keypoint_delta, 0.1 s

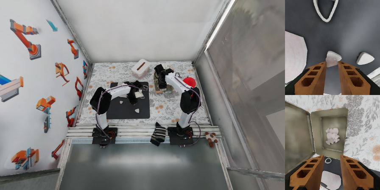R 156 819 551, 10 94 32, 9 31 -95, 34. L -101 918 436, 0 100 0, 48 0 -88, 26. Camera 954, -1 88 48, 100 2 0

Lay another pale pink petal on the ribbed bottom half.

R500500500500501496500499504 L499508496495501504501500497
